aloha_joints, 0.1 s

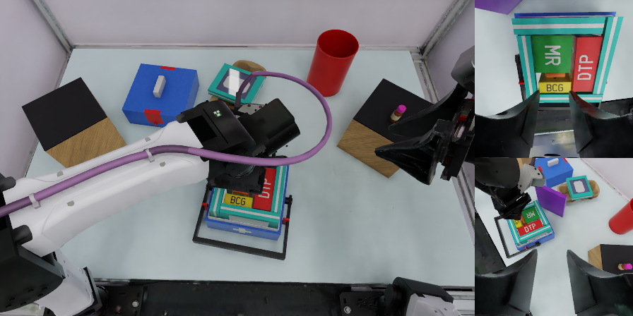R joints -12 58 76 -64 -59 -41, 223 -216 335, 53 76 -38, 82 -57 0, 45. L joints -57 105 94 -66 -15 -45, 222 7 160, 36 -5 -93, -16 -99 -1, 43. Camera 0 -2 707, 45 2 -89, 2 -100 -1
[-0.998, 1.833, 1.649, -1.149, -0.267, -0.789, 0.49, -0.214, 1.005, 1.321, -1.114, -1.022, -0.716, 0.51]

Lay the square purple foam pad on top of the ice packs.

[-0.996, 1.834, 1.699, -1.183, -0.272, -0.786, 0.48, -0.214, 1.005, 1.321, -1.114, -1.022, -0.716, 0.52]
